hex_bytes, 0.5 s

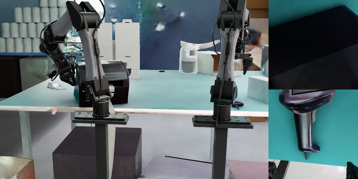R 472 218 1375, -1 100 -1, 100 1 0, 72. L -299 255 1443, 35 82 45, -19 -41 89, 94. Camera 369, 0 21 98, 100 1 0

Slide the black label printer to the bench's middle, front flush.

8008008008008008003B88057FD8078047F47F9000
